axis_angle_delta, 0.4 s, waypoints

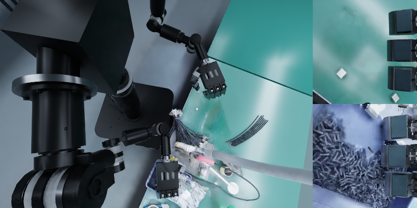R 356 -431 11, -9 4 -99, 40 92 0, 27, tips -111 -67 130, -99 -99 127, -75 -117 128, -53 -136 120. L 453 88 103, 0 12 -99, 93 -38 -5, 31, tips -112 68 129, -100 102 127, -78 123 128, -54 140 120. Base. Camera 254 -315 920, -6 31 -95, 98 20 0

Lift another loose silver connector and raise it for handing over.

right position: 0.2 0.0 0.0; rotation: 0.84 -0.55 0.02 5.1; gripper: 2.6; thumb: 0.0 0.0 0.0; index: 0.0 0.0 0.0; middle: 0.0 0.0 -0.1; ring: 0.0 0.0 0.0
left position: 0.0 0.0 0.0; rotation: 0.49 0.78 0.39 0.1; gripper: 3.0; thumb: 0.0 0.1 -0.1; index: 0.0 0.0 0.0; middle: 0.0 -0.1 0.0; ring: 0.0 0.0 0.0
base: 0.0 0.0 0.0
